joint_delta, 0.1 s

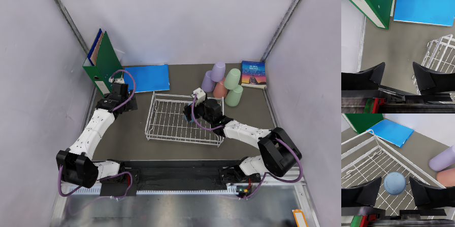R joints 35 79 36 22 0 -1, 334 -67 135, 75 55 -36, 59 -81 0, 86. L joints -14 71 62 -41 -21 -19, 315 282 182, 65 21 -73, 25 -97 -7, 86. Camera -163 8 944, 49 4 -87, 0 -100 -4

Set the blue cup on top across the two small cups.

R499512489523499499501
